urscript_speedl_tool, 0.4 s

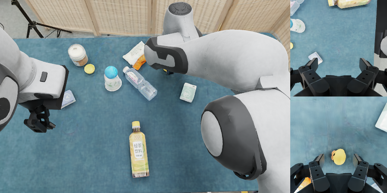R 103 803 475, 0 100 -1, 6 -1 -100, 60. L -243 537 182, 2 100 -2, -5 -2 -100, 85. Camera 836, 0 93 38, 100 0 0

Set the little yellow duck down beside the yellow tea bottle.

speedl(in_tool([0.000, 0.000, 0.000, 0.00, 0.00, 0.00]), a=5) # right
rq_move(210) # right
speedl(in_tool([0.000, 0.000, 0.000, 0.00, 0.00, 0.00]), a=5) # left
rq_move(0) # left
